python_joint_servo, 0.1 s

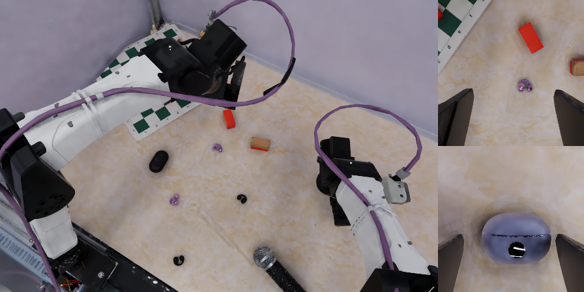R joints 22 129 98 -54 46 85, 448 -228 33, 31 -64 -71, -90 -44 1, 87. L joints -19 112 108 -53 -19 -28, 464 186 194, 58 14 -80, 24 -97 0, 74. Camera 142 -5 753, 35 19 -92, 49 -87 1
right.servo_j([0.389, 2.248, 1.709, -0.947, 0.800, 1.477])
right.gripper.move(0.087)
left.servo_j([-0.338, 1.952, 1.885, -0.931, -0.337, -0.492])
left.gripper.move(0.074)

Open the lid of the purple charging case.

right.servo_j([0.381, 2.254, 1.688, -0.940, 0.787, 1.476])
right.gripper.move(0.086)
left.gripper.move(0.075)
